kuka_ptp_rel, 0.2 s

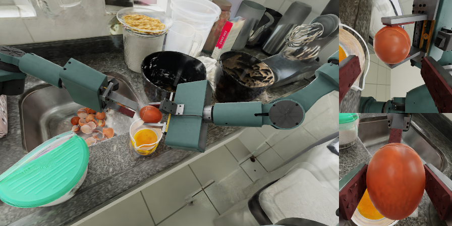R joints 55 62 112 133 -25 -40 -63, 527 -139 165, 60 58 -55, 79 -53 31, 46. L joints -38 105 74 -38 -59 -96 -138, 552 -92 172, -58 -77 -24, -37 -1 93, 54. Base. Head -26 54. Camera 301 -23 493, 51 -38 -77, -41 -90 18

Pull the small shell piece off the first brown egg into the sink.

R: GRIP(43.3)
L: PTP_REL {A1 0.34, A2 0.19, A3 0.02, A4 0.87, A5 -0.19, A6 -0.06, A7 -0.74}
L: GRIP(48.7)
